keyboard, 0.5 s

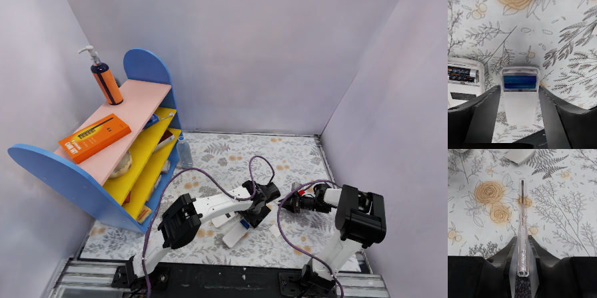R 275 839 376, -89 31 32, 34 0 94, 12. L 112 815 287, 13 98 12, 69 0 -72, 48. Camera 859, 1 77 64, 100 -1 0

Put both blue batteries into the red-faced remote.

R> x12 L> a1 f10 s1 j1 x3
